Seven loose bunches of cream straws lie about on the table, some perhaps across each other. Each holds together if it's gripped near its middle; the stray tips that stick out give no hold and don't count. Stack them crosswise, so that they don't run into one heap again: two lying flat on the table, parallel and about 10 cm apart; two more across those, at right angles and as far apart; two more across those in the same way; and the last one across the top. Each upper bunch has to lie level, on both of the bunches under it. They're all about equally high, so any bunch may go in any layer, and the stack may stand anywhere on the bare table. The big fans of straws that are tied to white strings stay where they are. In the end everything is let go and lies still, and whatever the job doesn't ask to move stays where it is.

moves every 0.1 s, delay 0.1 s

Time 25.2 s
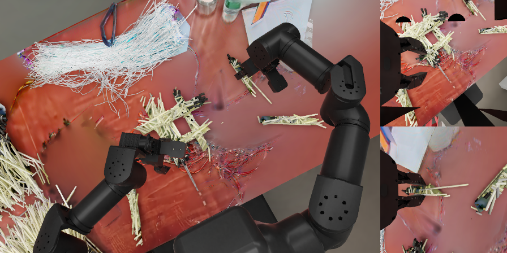C580 R551811356491599513418500442032e594703299 L479794271522597496481500402065e416728206

R498466504 L473501471501524505507
R498470503 L474500471502525505505e479479487
R499482502 L474500471502525505500e480478486
R499492502 L474500472503525505500
R500498500 L474501472503524504500
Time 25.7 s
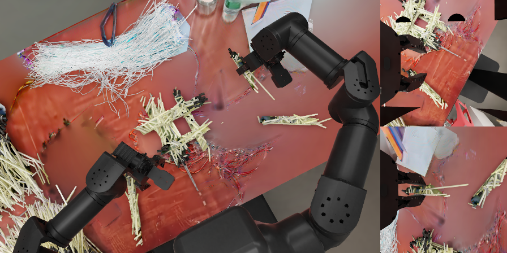C580 R551799357490599514418500442032e598698299 L467794256511599492439500421072e407719198

L474501472503524504500
L474502472504524503500
L475503472504525503500
L476506474503523503500
L479508476503522502500
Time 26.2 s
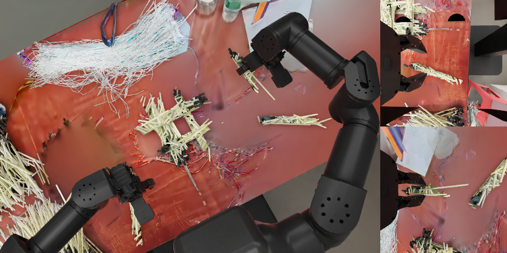C580 R551799356490599514418500442032e598698299 L455796242503600495410500456072e400712189

L483511480503518502500
L487512485503514501500
L492510490502510500500
L494508492501507501500
L497505496500503501500
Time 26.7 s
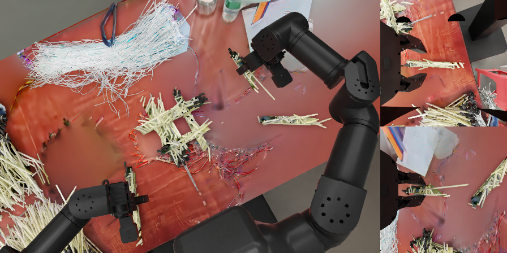C580 R551799356490599514418500442032e598698299 L448801235500600501402500482072e398710183

L499502498
hold
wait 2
R494497494 L499511500
R487494488 L499522500
R476490477500501500490 L500527498
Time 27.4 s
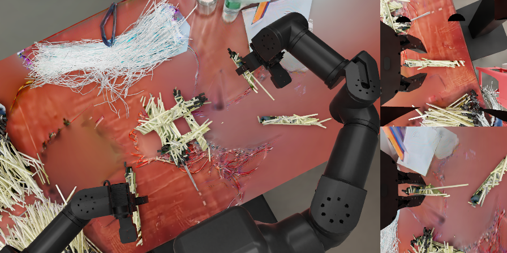C580 R549798355490598514418500443032e599698299 L448804234499600501401500484072e399711184

R470488470500503500490 L500526498
R460489462500503501490 L500520498499500500460
R457491457499503500490 L500514498499500500460
R454496452499502500490 L500507499500500500460
R452500452499502501490 L500503499500500500460
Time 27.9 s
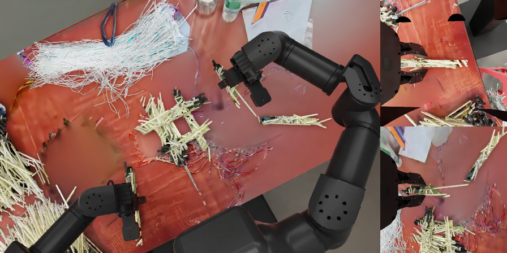C580 R531791339492598516415501448032e600701297 L448814234500600500401500484039e401715185

R453503451499502501490 L500501500500500500466
R454504452499502500490 L500501500500500500479
R458505456499502500490 L500500500500500500479
R461507459e479524496 L500499500500500500479
R471514467499501500490e482524494 L500494500
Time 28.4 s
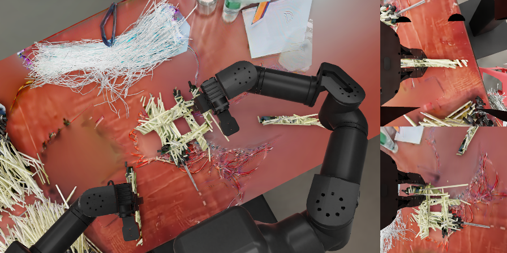C580 R509791318493598516412501453032e594709296 L448814234500600500401500484021e401714185

R475520473 L500489500
R486523484 L499477501
R493525490 L498467502
R500520496 L498468504
R501515497 L498472504e497494493
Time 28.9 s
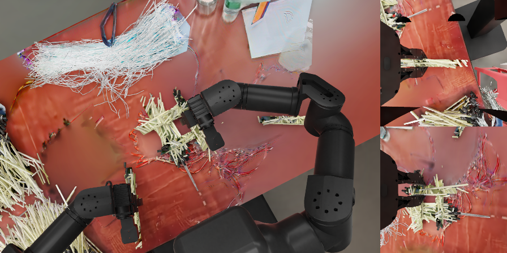C580 R500800309492598516412501453032e587716294 L448805233500600499401500484021e399712184

R500508499 L498484503e499498494
R500505499 L499494502
R500503499
R500502499
R500502498
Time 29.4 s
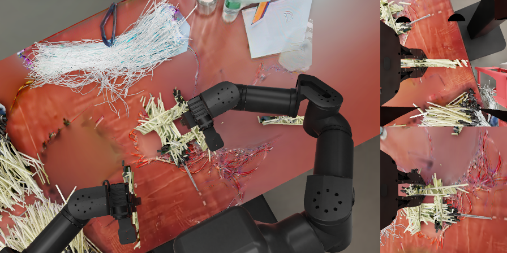C580 R500802309492598516412501453032e586717294 L448800234500600500401500484021e399711183

R500502498
R500502499
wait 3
R500500500500501500530
R500500500500501500530
R500499499500500500527
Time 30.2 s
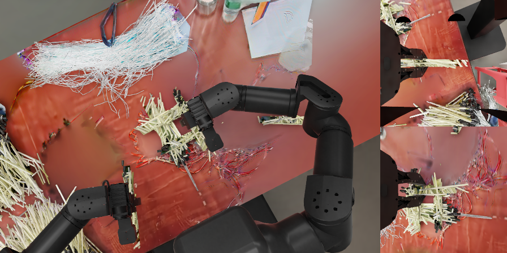C580 R500803309493599516411501454042e586718294 L448799234500600500401500484021e399710183

R500498500500500500512
R500489500
R501480500
R507472503500506500500
R513469503500512500500
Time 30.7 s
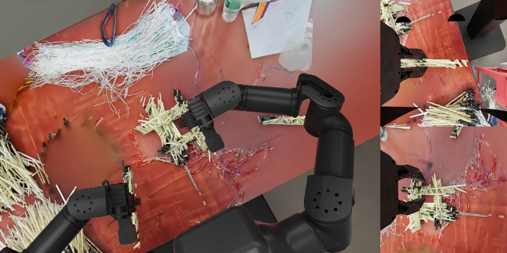C580 R501798308494599515411501455061e588716294 L448799234500600500401500484021e399710183

R525475502500519499500
R535484500499523498500
R542494498498525498506 L503498505500499500490
R543499498498525498506 L505495511500498500490
R544502498497525498508 L510491523501497500490
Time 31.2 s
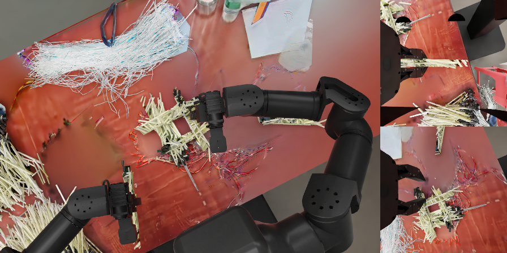C580 R516789310502599515400503492064e602713291 L448799234500600499401500483021e399711184

R543503498497524498505 L512489530501496500490
R543503499497524498506 L516488538501495500490
R543503498497525498500 L518488544501494500490
R544503499498525498506 L521491549501493500490
R543503498497525499505 L521494550500493500490
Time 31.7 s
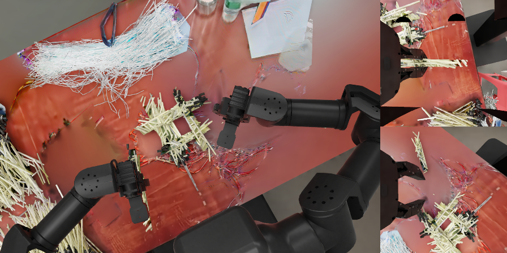C580 R538791309510599507407507536072e616708284 L456793251500600500403500475021e404714198

R543502498497525499500 L521497550500493500490
R544502500498525499500 L520498551501493501490
R543502499497524499500 L520500549501493501490
R544502499497525499500 L521500548500493500490
R543502500498525500500 L518500544500493500490
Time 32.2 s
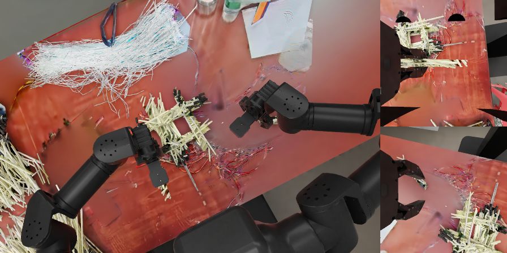C580 R559792309511599496433510573076e627697279 L468792275500600500407500464021e416716218

R544502500497524500500 L516501541500494500490
R545503501497525499500 L514506535500494500490
R546504503498526499500 L513510531500495500490
R542507502498524500500 L508516522500497501490
R541509503498522500500 L505519515500498501490
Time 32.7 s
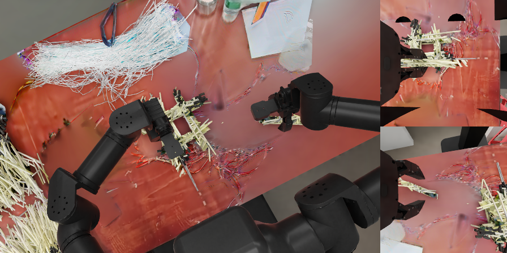C580 R579795308505599487472514595076e634683274 L476795293500600500411500455021e429716232

R532512501498518500500 L502519507
R526512501499516500500 L501518503
R515510500499511500500 L501514500
R511508501500507500500 L501510499
R504504501500504500500 L501505500
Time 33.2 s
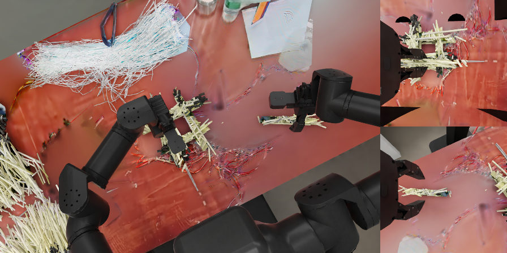C580 R592800309500599484499516599076e635678272 L477802297500600500411500454021e435717235

R502501500 L502503500
L502501500
L502501500
hold
hold
hold
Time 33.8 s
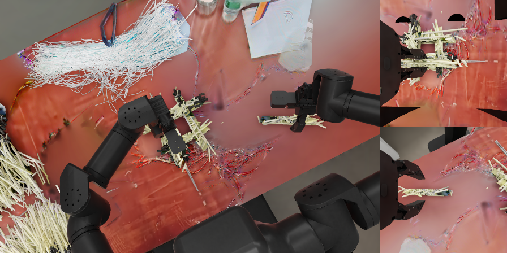C580 R593801308500599484501516599076e635678272 L477803297500600500411500454021e436717235

hold
hold
R500511501 L500500500500500500530
R500521502500501500500 L500500500500500500530
R500527499 L500499500500500500526
R501528498 L500498500500500500511
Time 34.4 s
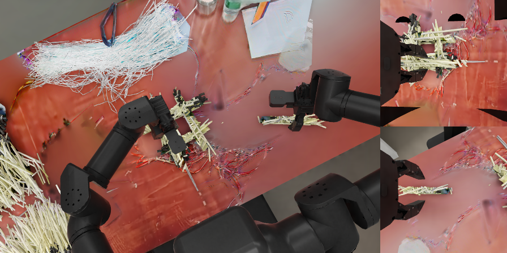C580 R593806310500599484502516599076e634682273 L477803297500600500411500454044e436717235

R501522497500500500460 L500490500
R501516497500501500460 L499482500
R501508498499500500460 L496470498
R500503498499500500460 L494461496
R500501499500500500462 L485459484
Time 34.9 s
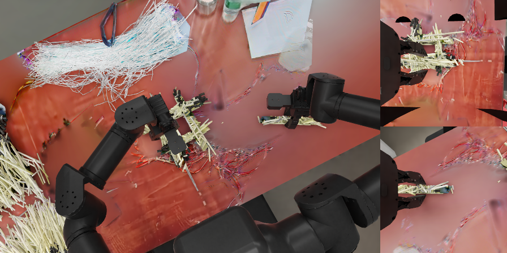C580 R593814310500599484503516599032e633688274 L477795295499600499411499454050e431716233

R500501499500500500473 L477461472
R500500498500500500476 L469476460
R500500498500499500476 L469488455e455488459
R500495498500499500476 L469498454e461487459
R501489499 L470499459
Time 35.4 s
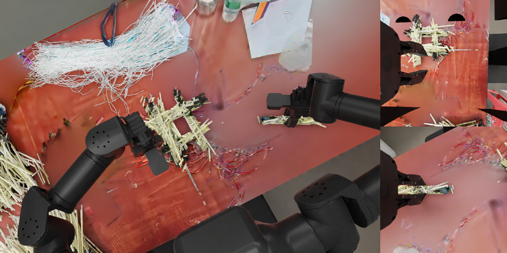C580 R593813310499599484502516599025e633687274 L463783278500600500412500453050e413712218

R501477500 L476500467
R500468502 L481502472
R499467504 L488503480
R500471504 L492504487
R500484503 L497503494
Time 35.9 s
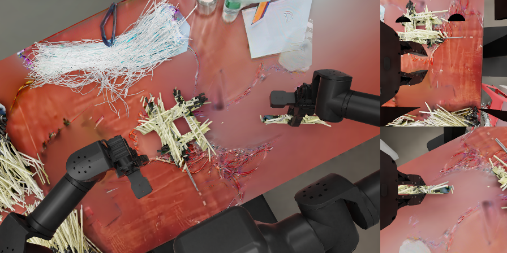C580 R593802308500599483502517599025e635680273 L453784264499600500411499453050e403709204

R500494503 L499501497e497495498
Le498495499
L498498500
L498499500
L498499500
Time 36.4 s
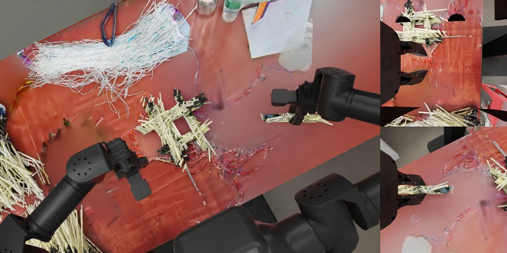C580 R593799309500599484502516599025e635677272 L453785263500600500411500454050e403708203

hold
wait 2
R492497499
R483495499500498500490
R465491498500495501490
R456488498500493501490
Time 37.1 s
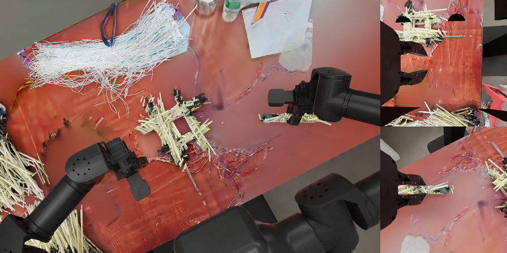C580 R589798309501599484501516599025e634680273 L452785263499600500411500454050e403708203

R443484498500492502490
R438482498501492502490
R432482497501491502490
R433483496500491502490
R430488495500490502490
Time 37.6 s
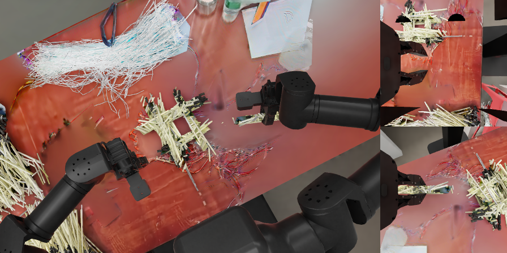C580 R562790307503599484488516598025e625696281 L452785263499600500411500454050e403708203

R432491496501490502490e450531527
R433495496500491501490e445524526
R434499496500491501490
R434500497500491500490
R435500497500491500490
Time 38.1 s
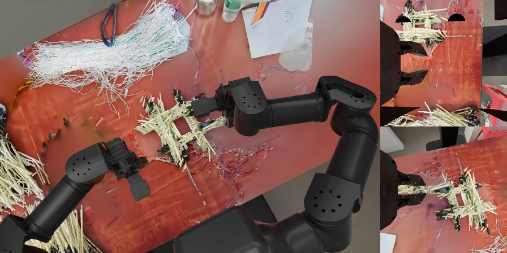C580 R529787305504599484472517595025e599709293 L452785263499600500411500454050e403708203

R438499498501491500490
R440499497501491500490
R445502498501492500490
R451504498501493500490
R462512498500495500490
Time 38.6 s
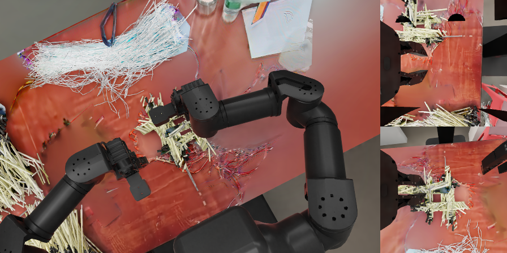C580 R500787303506599485459516590025e572711299 L452785263499600500411500454050e403708203

R470518498500496500490
R484522499
R492523498
R498518498
R499513498
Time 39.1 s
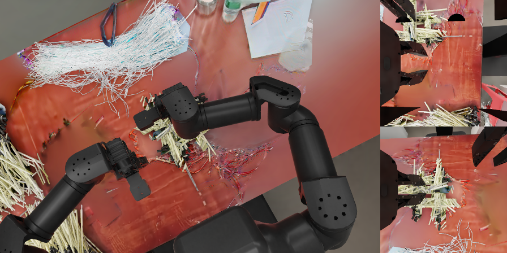C580 R489795303507599486455516588025e561715296 L452785263499600500411500454050e403708203

R499507499
R499503499
hold
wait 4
R500501499500500500530
R500500500500500500530
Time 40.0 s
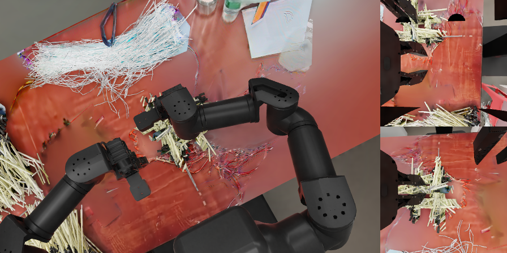C580 R489798303507599486455516588026e560716295 L452785263499600500411500454050e403708203

R500499500500500500526
R500498500500500500512
R500491500
R500483501
R502471504
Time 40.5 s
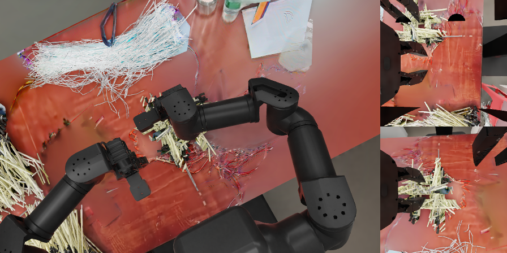C580 R489796302507599485454516587054e561715296 L452785263499600500411500454050e403708203

R505464505
R517460512
R529460518
R542474525
R547487527
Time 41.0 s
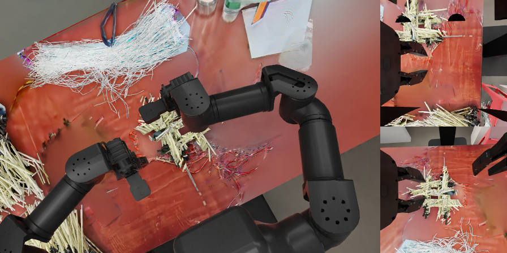C580 R497779307507599485454516587054e569706301 L452785263499600500411500454050e403708203

R547496525e546482503
R542499522e541483500
R534499520
R529501515
R520503509
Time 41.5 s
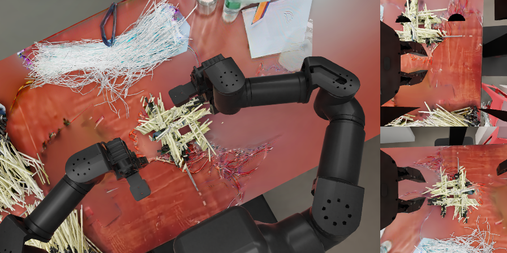C580 R518778318507599486454516588054e589699301 L452785263499600500411500454050e403708203

R513504506
R506503502
R503501501
hold
hold
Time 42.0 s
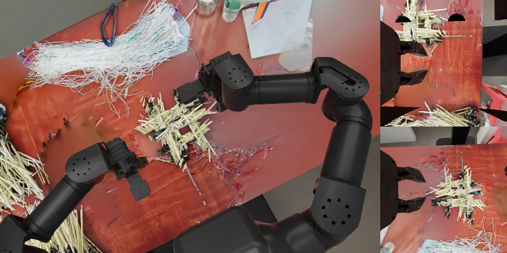C580 R522779320507599486454516587054e593699300 L452785263499600500411500454050e403708203

hold
hold
hold
hold
hold
